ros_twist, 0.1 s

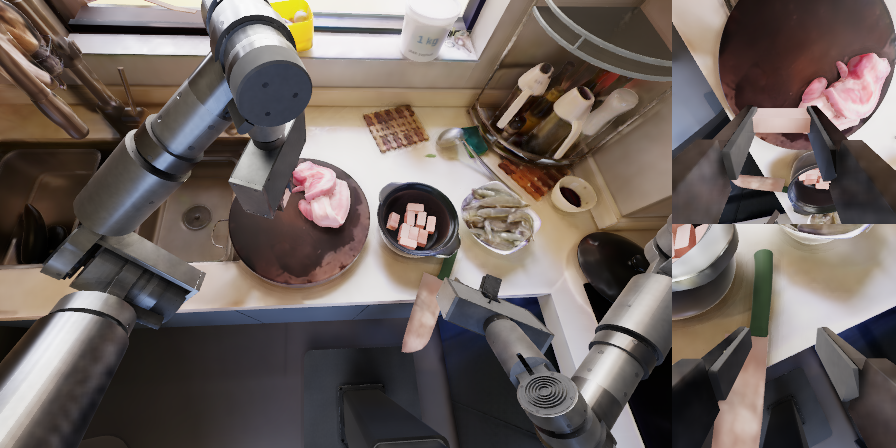R 348 -134 82, 53 -24 -81, -41 -91 0, 44. L 499 233 203, 1 0 -100, 95 -32 0, 33. Camera 249 172 654, 40 -6 -92, -4 -100 5

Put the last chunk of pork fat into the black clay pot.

right_twist: {linear: {x: 0.000, y: 0.000, z: 0.000}, angular: {x: 0.00, y: 0.00, z: 0.00}}
right_gripper: {position: 0.044}
left_twist: {linear: {x: 0.008, y: -0.112, z: -0.046}, angular: {x: -0.12, y: -0.02, z: -0.09}}
left_gripper: {position: 0.032}
